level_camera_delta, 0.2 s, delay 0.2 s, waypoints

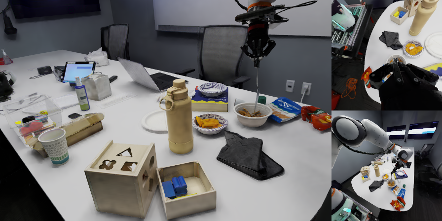R 331 237 848, -17 82 -55, -81 20 55, 4. Camera 491, -4 43 90, 100 9 0

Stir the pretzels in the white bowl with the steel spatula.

R510508496499500502496
